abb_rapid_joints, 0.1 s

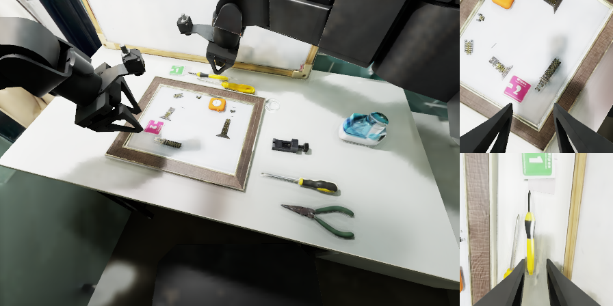R joints -77 6 85 -55 -65 28 65, 678 52 38, 19 22 -96, 97 -19 15, 25. L joints 74 -64 -87 111 76 -26 -57, 474 209 77, 11 -40 -91, -96 -27 0, 45. Torso joints 140. Base. Camera 216 25 393, 49 0 -87, -1 -100 0
T_ROB_R: MoveAbsJ [-76.6,5.8,85.3,-54.7,-64.8,28.5,64.9], vmax, fine, tool0;
T_ROB_R: g_MoveTo 25.0;
T_ROB_L: MoveAbsJ [74.3,-63.6,-86.6,111.3,75.9,-25.8,-56.9], vmax, fine, tool0;
T_ROB_L: g_MoveTo 45.5;
Set_torso [140.0];
Set_base [0.0,0.0,0.0];

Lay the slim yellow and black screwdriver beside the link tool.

T_ROB_R: MoveAbsJ [-76.6,5.4,85.3,-54.7,-64.8,28.5,64.9], vmax, fine, tool0;
T_ROB_R: g_MoveTo 25.4;
T_ROB_L: g_MoveTo 45.4;
